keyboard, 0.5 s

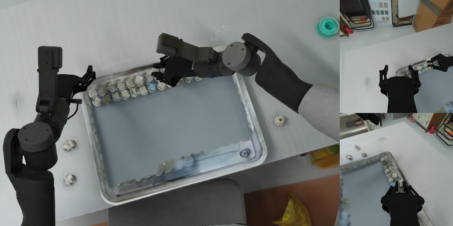R -35 1044 351, -76 64 13, 17 -1 99, 16. L -225 933 319, 7 60 80, 100 1 -9, 72. Camera 1134, 0 98 22, 100 0 0

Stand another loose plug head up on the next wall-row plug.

R> a8 f8 e2 j2 x15
